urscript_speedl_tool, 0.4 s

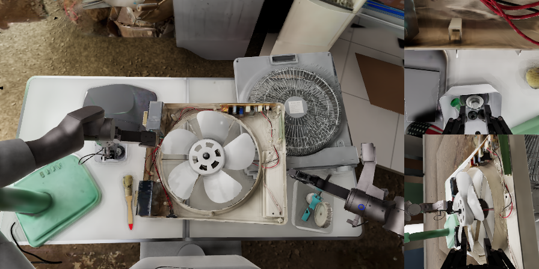R 276 745 123, -77 45 46, 47 88 -7, 26. L -262 945 236, -7 100 0, 1 0 -100, 28. Camera 979, 4 95 30, 100 -4 0

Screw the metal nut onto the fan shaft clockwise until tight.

speedl(in_tool([0.000, 0.000, 0.000, 0.00, 0.00, 0.00]), a=5) # right
rq_move(162) # right
speedl(in_tool([0.001, -0.001, 0.026, 0.00, 0.00, 0.00]), a=5) # left
rq_move(155) # left
